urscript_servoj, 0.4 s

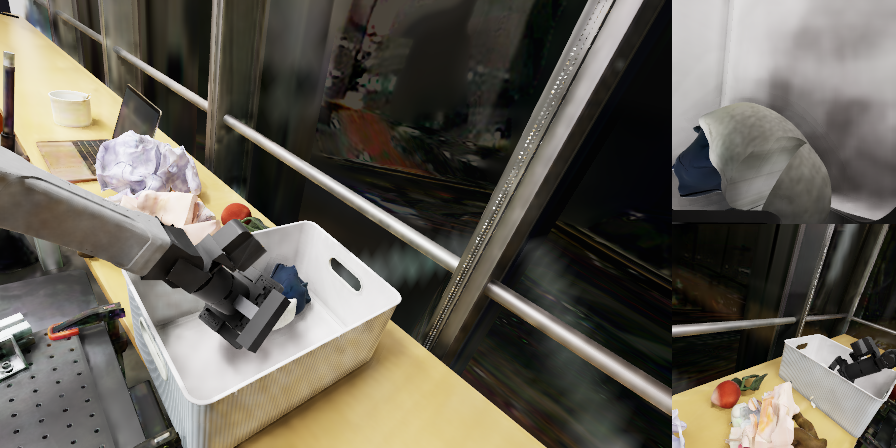R joints 1 124 86 -12 -4 76, 543 63 58, 64 8 -77, -73 -25 -63, 71. Camera 281 -387 560, 62 62 -49, 77 -60 22
servoj([0.0139, 2.1689, 1.5043, -0.2144, -0.0731, 1.3259])
rq_move(11)

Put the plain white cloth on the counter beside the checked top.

servoj([0.0205, 2.1844, 1.5026, -0.2446, -0.0629, 1.3180])
rq_move(216)
